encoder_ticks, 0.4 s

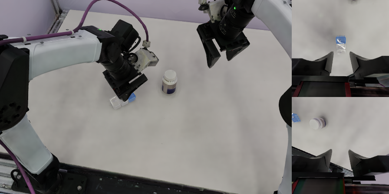R joints 24 122 125 -77 -5 -10, 392 -118 179, 22 18 -96, 58 -82 -3, 59. L joints -25 97 66 -41 5 23, 306 164 74, 25 -20 -95, -75 -66 -5, 59. Camera -112 8 699, 54 10 -84, 17 -99 -1
2324,3434,3465,1175,1996,1937,59,1764,3147,2797,1580,2100,2313,59

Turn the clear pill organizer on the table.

2339,3489,3555,1091,2006,1943,58,1755,3174,2837,1542,2094,2337,58
